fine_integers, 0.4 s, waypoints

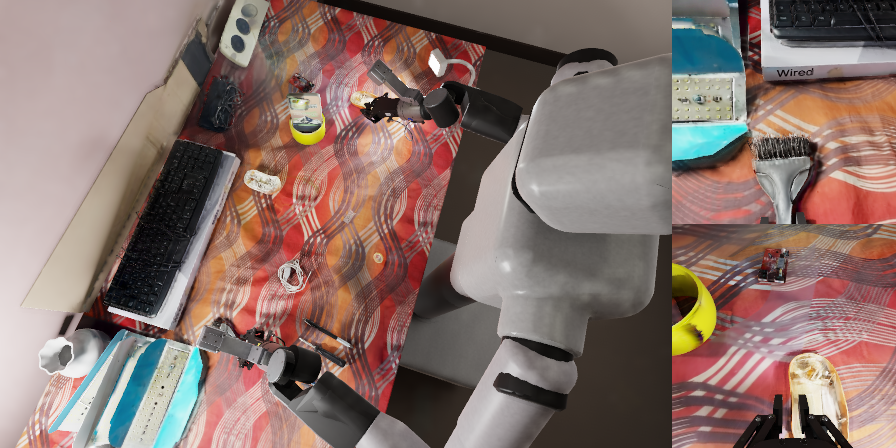R 370 -368 20, 72 -19 -67, -26 -97 0, 14. L 456 329 14, 57 1 -82, 2 -100 0, 26. Camera 239 279 1025, 10 -28 -95, -95 -32 0
37007,-36812,1967,27493,-3583,12263,1353,45631,32892,1442,-29916,-205,-9306,2551

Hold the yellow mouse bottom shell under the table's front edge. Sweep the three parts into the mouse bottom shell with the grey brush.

36975,-36806,2435,27610,-3640,12104,0,45544,32807,1879,-29902,-188,-9346,0
